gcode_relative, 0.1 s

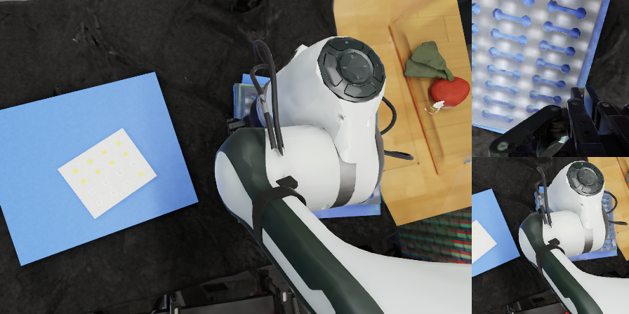R 568 45 92, 2 -2 -100, -30 95 -3, 6. Camera 448 238 720, 10 -25 -96, 5 -96 26

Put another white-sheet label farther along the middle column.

G91 G1 X5.2 Y-24.2 Z-1.8 A0.2 B0.0 C-2.2 S0.1
